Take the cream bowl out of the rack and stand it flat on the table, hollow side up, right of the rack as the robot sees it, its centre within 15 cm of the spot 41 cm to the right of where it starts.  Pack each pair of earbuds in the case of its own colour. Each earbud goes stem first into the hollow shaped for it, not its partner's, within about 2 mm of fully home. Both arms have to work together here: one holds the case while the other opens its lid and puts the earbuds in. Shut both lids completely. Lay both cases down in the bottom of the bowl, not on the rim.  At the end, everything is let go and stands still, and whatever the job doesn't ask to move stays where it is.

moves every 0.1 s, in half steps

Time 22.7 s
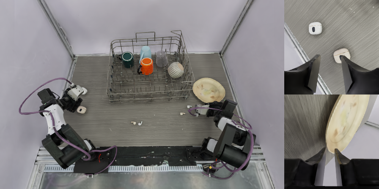C559 R604725366494563577499422563020 L399704362530563572573533440042

hold
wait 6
R495490489498498500500 L493506493497486488509
R488484479496496502500 L485512484492470475509
R490484479 L480544476490454461523
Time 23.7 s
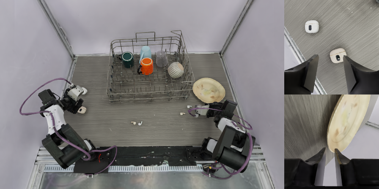C559 R604725365494564577499423564020 L400706361531563571576528442051

R491488487 L475572471491442453517
R495500493 L480588478494444455513
R496502496 L485586490498450460500
L485556509505466474500
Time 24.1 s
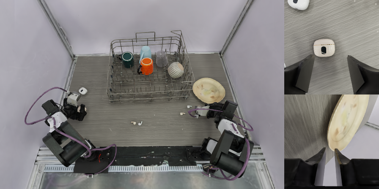C559 R603724363492564576499424564020 L400722354526564573594502465068

L480532520510476485500
R500496502 L478506522511486495500
R500496502 L478494520512492501500
R500496502 L482492514508494501500
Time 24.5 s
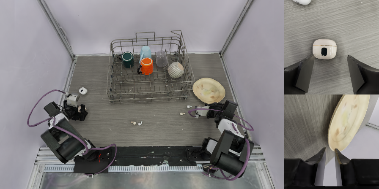C559 R603724363492565576499424565020 L399725356523562575596499472068

L487494509506496501500
L489496507
L491496505
L492498503
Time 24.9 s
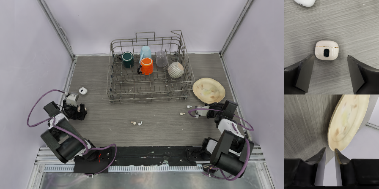C559 R603724363492565576499424565020 L398725356521561577596500473068

L494498501
hold
hold
L504498502
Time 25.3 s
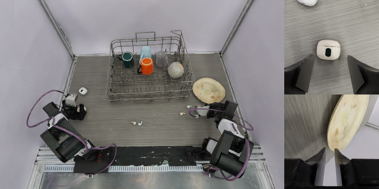C559 R603724363492565576499424565020 L397725356521560577597500474068

L502498502
hold
hold
hold
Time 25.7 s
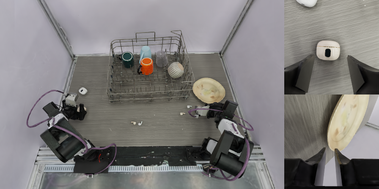C559 R603724363492565576499424565020 L398725357521560577596500474068

hold
L496508504500510500500
L491518505500518500500
L491528509500516500500
L490522515504512504500
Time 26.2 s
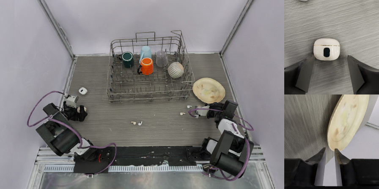C559 R603724363492565576499424565020 L398730356527561574595495469068

L494514519507508509500
L494512521509506509500
L496512516505504507500
L503514508504504504500
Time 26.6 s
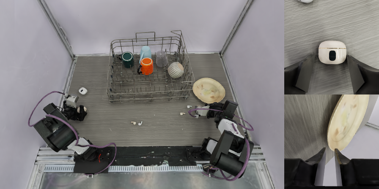C559 R603724363492565576499424565020 L396731358526560576595498469068

L508510505
L510510501
L510508499
L512508497
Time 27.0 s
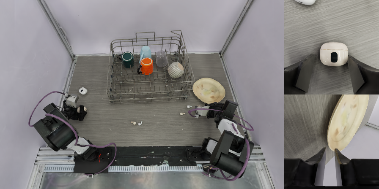C559 R603724363492565576499424565020 L395731359526558577595500468068

L513510495496504500489
L511510495496504500489
L511510495496502500492
L505508494
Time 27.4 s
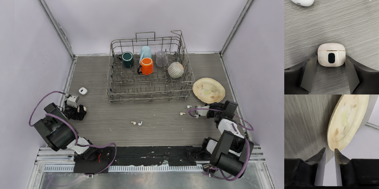C559 R603724363492565576499424565020 L396731360527558577594500467058

L505508494
L503508492
L503508492494500499485
L503508492494500499485
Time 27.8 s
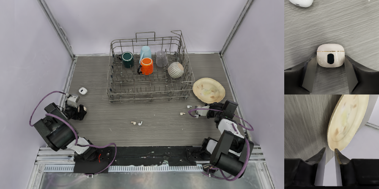C559 R603724363492565576499424565020 L397731360527558577594500466054

L501508492494498499489
L501508494496498500489
L501508492494498499490
L501508492
L499508492
L499500490
L499494488
L497490488
L495484487
L495484489
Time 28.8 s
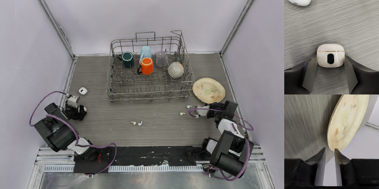C559 R603724363492565576499424565020 L397731359528559576594500466054

L493484493
L490484497
L490486499
L488484499
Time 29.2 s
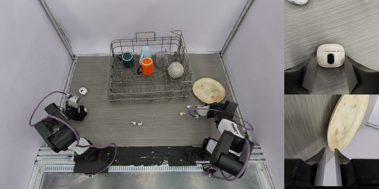C559 R603724363492565576499424565020 L398731358528560575594499465054

L488484501
L488484503
L489486505
L487486507506498503490
